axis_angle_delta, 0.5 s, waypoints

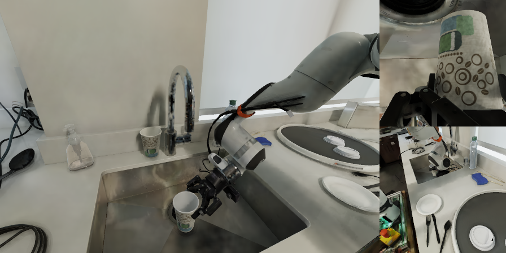R 460 400 -74, -13 85 -50, -99 -12 5, 78. Camera 122 550 395, 84 -36 -40, -37 -93 5

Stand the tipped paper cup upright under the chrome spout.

position: -0.1 -0.5 -1.5; rotation: -0.66 -0.72 0.21 1.2; gripper: 7.8
